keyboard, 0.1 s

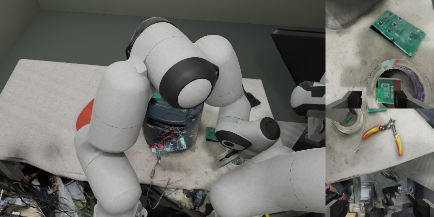R 521 790 580, 0 100 0, 31 0 95, 77. L 267 904 523, -14 96 24, 87 0 49, 36. Camera 971, 0 77 64, 100 0 0

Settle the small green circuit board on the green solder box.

L> f4 w1
